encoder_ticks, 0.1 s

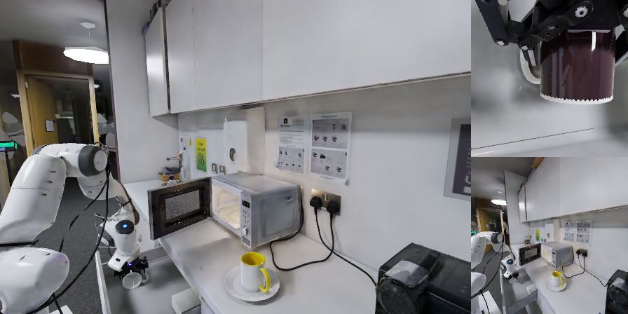R joints 34 27 4 -133 115 172 40, 417 273 -166, 21 35 -91, -89 45 -3, 88. Camera -57 -754 548, 77 62 -14, 63 -78 -1
2431,2357,2093,536,3352,4004,2502,88

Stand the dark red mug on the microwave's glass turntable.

2430,2351,2094,529,3351,4003,2503,87
